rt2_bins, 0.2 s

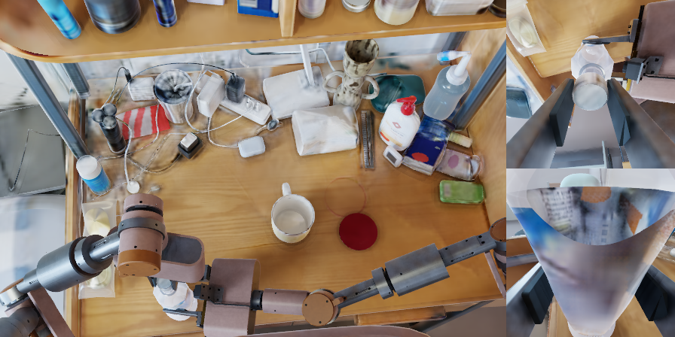R 257 170 115, 19 95 -26, 98 -19 0, 53. L 261 172 232, -13 4 -99, -24 -97 -1, 28. Camera 37 39 1306, 36 -3 -93, -9 -100 0

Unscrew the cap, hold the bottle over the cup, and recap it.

0 128 128 128 128 128 128 100 127 128 127 128 128 128 183
